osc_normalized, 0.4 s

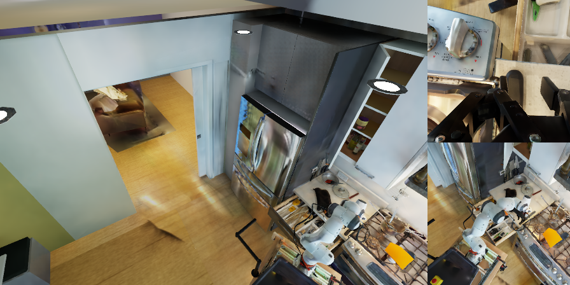R 541 -191 83, -31 -8 -95, 25 95 -17, 45. Camera -1034 161 2027, 58 49 -65, 65 -76 0

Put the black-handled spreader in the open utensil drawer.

[0.023, -0.014, -0.020, 0.000, -0.004, -0.002, 0.00]
